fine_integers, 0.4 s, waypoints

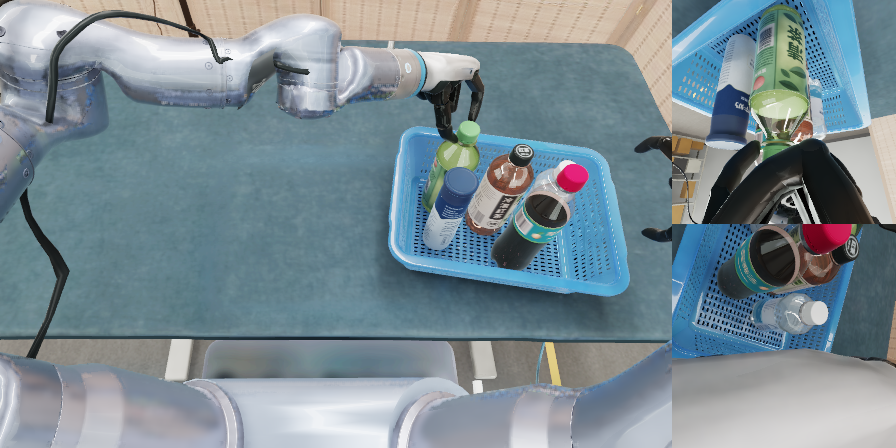R 317 -399 216, 47 32 -83, 83 18 53, 96, tips -16 77 132, -24 158 132, -27 83 82, -42 84 70, -57 82 62. L 436 -182 193, -42 -56 -71, 80 -60 0, 44, tips 17 94 120, 34 132 135, 32 80 79, 45 82 66, 61 82 59. Camera -12 -8 666, 51 1 -86, 4 -100 1
31745,-39910,21645,17146,22565,8279,9598,-1601,7732,13200,-2389,15818,13158,-2712,8314,8241,-4156,8382,7019,-5697,8236,6228,43627,-18198,19347,23521,11728,-9698,4444,1681,9353,11956,3383,13173,13460,3174,8007,7948,4450,8153,6568,6105,8187,5889

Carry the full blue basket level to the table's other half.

31745,-39910,21645,17146,22565,8279,9600,-1602,7731,13201,-2389,15818,13158,-2712,8314,8241,-4156,8382,7020,-5697,8236,6228,43446,-18428,19450,23523,11714,-9711,5195,1681,9353,11956,3383,13173,13460,3174,8007,7948,4451,8152,6569,6103,8188,5885
